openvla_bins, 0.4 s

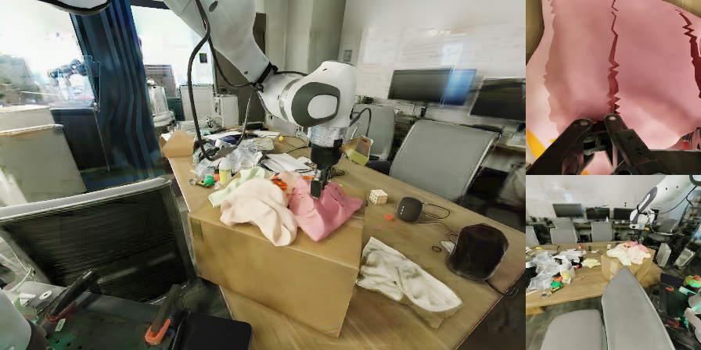R 160 67 623, 0 89 45, -45 40 -80, 47. Camera 632, 0 -89 -45

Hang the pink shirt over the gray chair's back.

121 53 93 126 133 130 21
